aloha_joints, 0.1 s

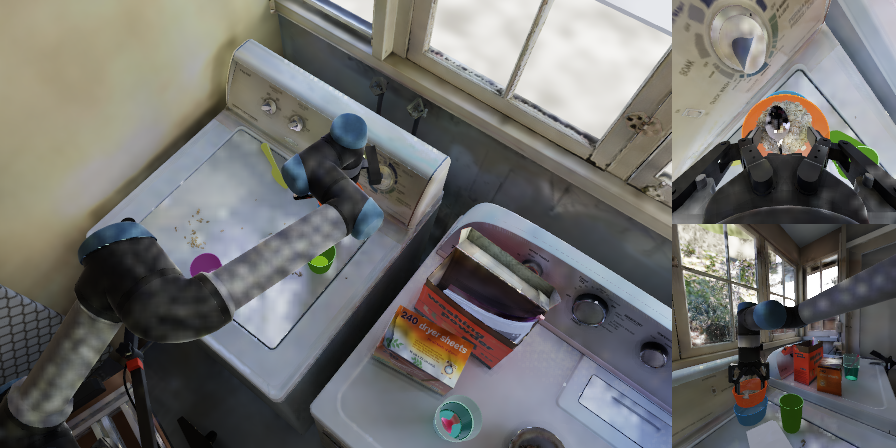R joints -189 -38 49 -100 -86 33, 826 19 107, -2 7 -100, -67 -74 -4, 72. Camera 319 -397 1227, 35 30 -89, 64 -77 0
[-3.302, -0.659, 0.862, -1.747, -1.505, 0.570, 0.84]

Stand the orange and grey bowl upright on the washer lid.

[-3.301, -0.668, 0.859, -1.746, -1.506, 0.571, 0.99]
